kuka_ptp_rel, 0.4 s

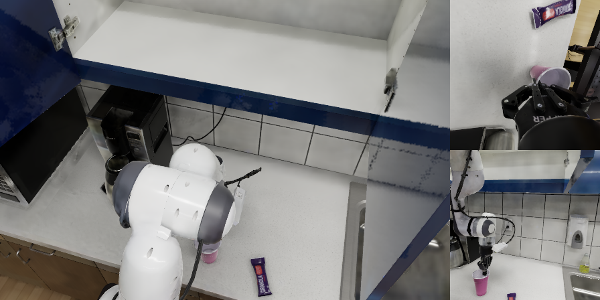R joints -22 15 21 -144 -13 150 -87, 423 4 98, -14 -2 -99, -99 -8 14, 5. Camera -174 -223 1270, 63 18 -76, 28 -96 0

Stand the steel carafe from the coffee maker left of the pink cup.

PTP_REL {A1 -1.42, A2 -10.85, A3 2.98, A4 -0.39, A5 9.13, A6 -9.27, A7 -6.40}
GRIP(60.2)
